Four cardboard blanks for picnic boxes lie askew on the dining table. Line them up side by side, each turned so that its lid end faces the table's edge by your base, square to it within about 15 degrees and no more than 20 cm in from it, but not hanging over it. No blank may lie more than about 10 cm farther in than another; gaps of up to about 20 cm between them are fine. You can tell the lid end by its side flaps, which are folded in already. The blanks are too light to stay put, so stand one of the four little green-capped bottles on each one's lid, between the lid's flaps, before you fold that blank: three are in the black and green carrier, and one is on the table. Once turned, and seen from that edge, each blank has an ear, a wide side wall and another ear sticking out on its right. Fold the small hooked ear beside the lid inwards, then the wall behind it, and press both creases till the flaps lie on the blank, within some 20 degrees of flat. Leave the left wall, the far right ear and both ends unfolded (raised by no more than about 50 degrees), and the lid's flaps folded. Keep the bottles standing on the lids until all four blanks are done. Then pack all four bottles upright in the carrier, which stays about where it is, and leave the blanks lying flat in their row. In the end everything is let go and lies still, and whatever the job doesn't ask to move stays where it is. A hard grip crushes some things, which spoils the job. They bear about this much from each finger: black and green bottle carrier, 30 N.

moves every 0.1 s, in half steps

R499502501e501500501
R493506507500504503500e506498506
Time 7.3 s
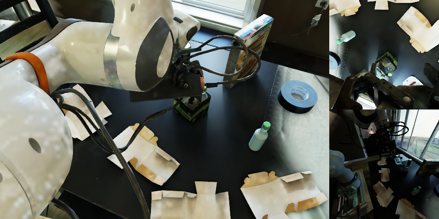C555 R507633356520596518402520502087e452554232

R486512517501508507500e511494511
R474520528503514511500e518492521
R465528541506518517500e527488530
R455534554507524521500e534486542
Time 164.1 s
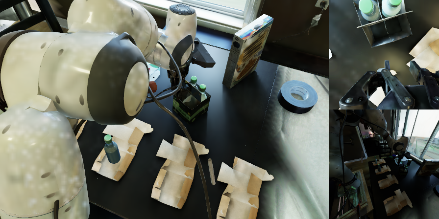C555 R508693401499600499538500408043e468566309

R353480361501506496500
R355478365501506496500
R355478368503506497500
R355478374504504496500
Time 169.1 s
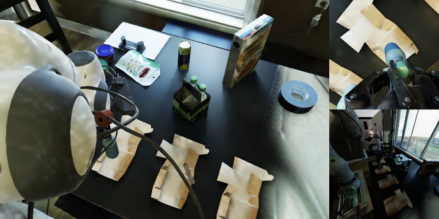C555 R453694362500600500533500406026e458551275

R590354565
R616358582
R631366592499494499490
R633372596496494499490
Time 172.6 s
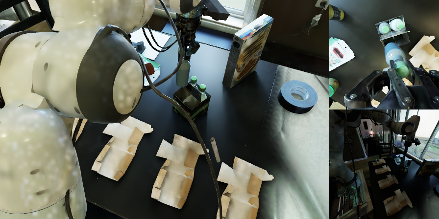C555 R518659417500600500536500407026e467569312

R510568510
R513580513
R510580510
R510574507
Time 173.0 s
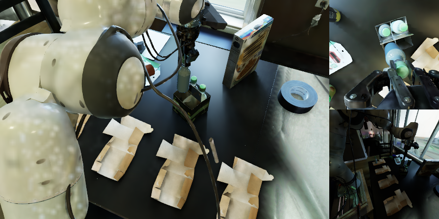C555 R519670419501600499536498407026e467572315

R507566504
R504558501
R503558500
R501560499
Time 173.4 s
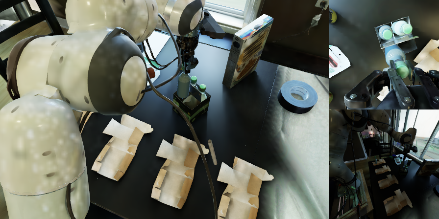C555 R519679419501600499535498406026e467575318

R503574497
R503586497
R503592497
R503594497
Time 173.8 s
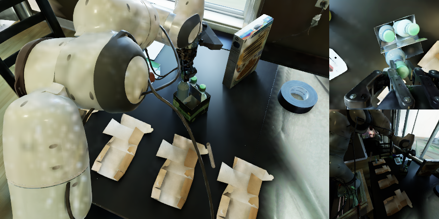C555 R519691419501600499535498406026e468579322

R504584499
R504574499
R503556497
R501540496
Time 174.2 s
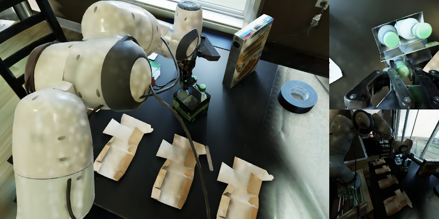C555 R519702419501600498535498406026e469583325

R501522496
R501508496
R501500496
R501498496
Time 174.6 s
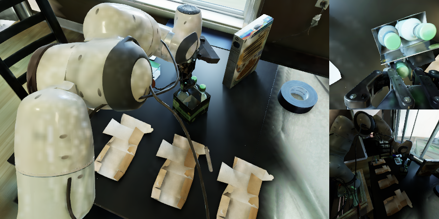C555 R519704419502600499535499406026e469584326

R500498494
R499496493
R499496493
R497496494
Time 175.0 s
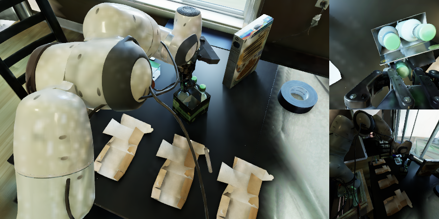C555 R520704419502600501536500407026e469584325

R499496496
R497496497
R499496499
hold
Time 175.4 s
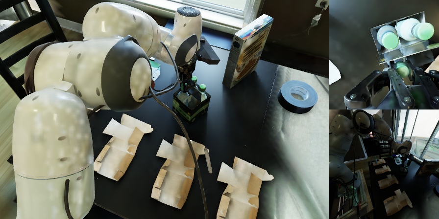C555 R519704419502600501536500407026e468583325

hold
hold
hold
hold
R500500500499500501518
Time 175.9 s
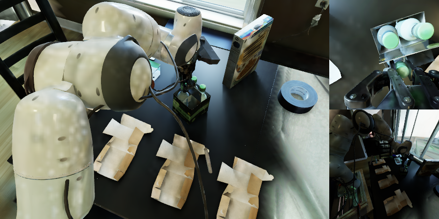C555 R519704419502600501536500407026e468583325

R500500500499500501518
R500500500499500501518
R500502500499500501510
R499480499
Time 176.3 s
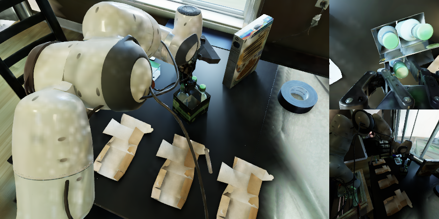C555 R520703419502600501536501407044e469582324

R499456499
R492436497
R489422494
R451430479
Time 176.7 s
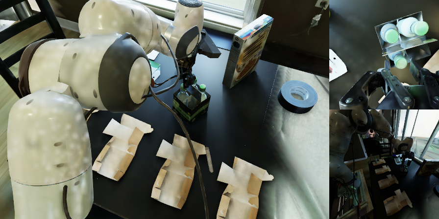C555 R518696420500600502536502407044e469579322

R414444464494500497500
R366474447493500496500
R333496432493504493500
R325508426494504492500
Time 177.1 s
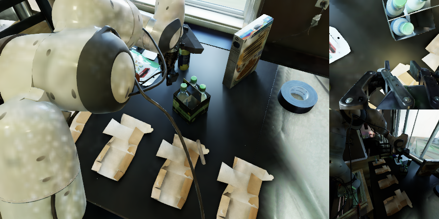C555 R498689416497600501538502407044e462571315

R329508425497506492500
R339506426500506492500
R347502429501506493500
R350498432501506493500
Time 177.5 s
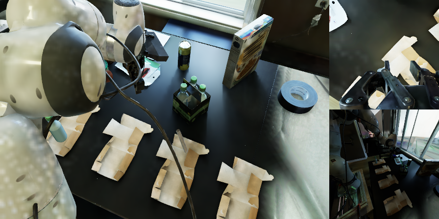C555 R471691407498600499538500408044e453564307

R350498435503508494500
R349498439504508493500
R349500442504506493500
R349500442504506493500
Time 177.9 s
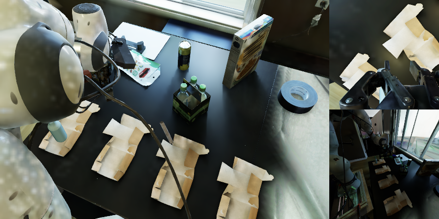C555 R445690398498600498538499408044e448560300

R349500445504506493500
R349502447504506493500
R350502449506508494500
R350502452504508496500
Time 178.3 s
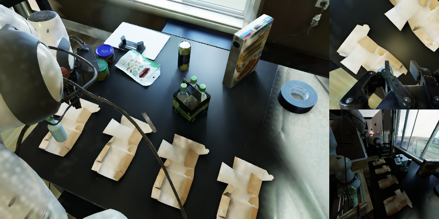C555 R419690390498600498538499408044e443559295

R350504454504508496500
R369504462506506494500
R386504470506506494500
R435504489506506494500
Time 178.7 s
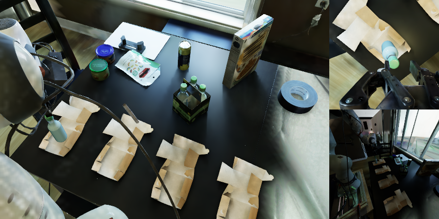C555 R397690381497600498538499408044e438558292

R475504506506508494500
R503504517506508494500
R513506521506508494500
R511506520506506494500
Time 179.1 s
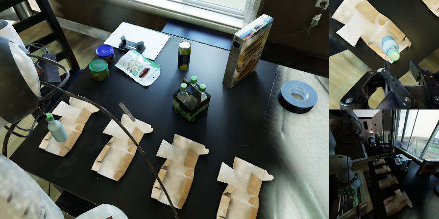C555 R395690380497600498538499407044e438558292

R508506520506506494500
R508506520506506494500
R507506516504506493500
R503506511503504494500
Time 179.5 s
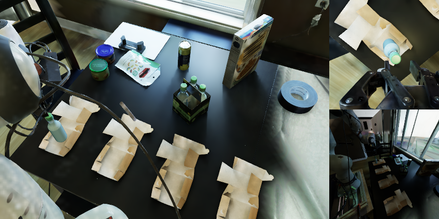C555 R396690382499600500536500407044e437559292

R497508508
R494508506
R494506503
R499504501
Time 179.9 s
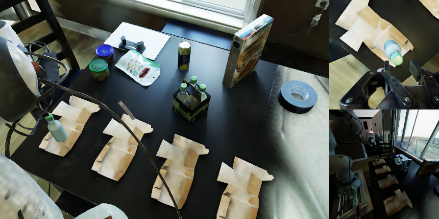C555 R396690383500600500535500406044e437559292

hold
hold
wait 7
R499526499501500501500
R499554501
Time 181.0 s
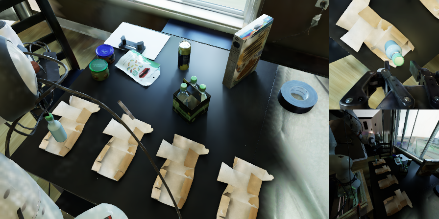C555 R396691383501600500535500406044e436559293

R499572499
R497582497
R496568496
R494548497
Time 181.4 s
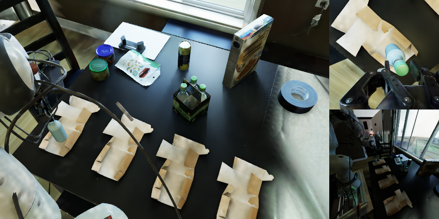C555 R397701383503600502535501406044e433563297

R492526497499500507500
R492510497499500507500
R492504497499500507460
R494502494497500506460
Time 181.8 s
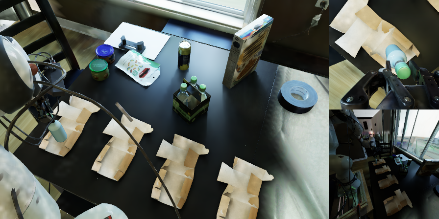C555 R397703383502600502535501406035e432564298

R496502490497500506460
R499502490496500504470
R499480490496500504474
R499458490496500504474
